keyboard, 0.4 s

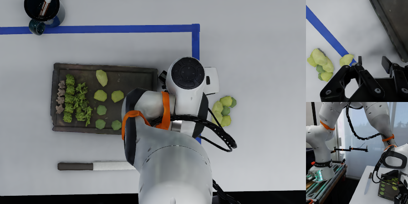R 80 1066 100, 2 100 -2, -79 3 61, 50. Camera 1117, 0 100 7, 100 0 0

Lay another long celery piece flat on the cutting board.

> d32 s7 e6
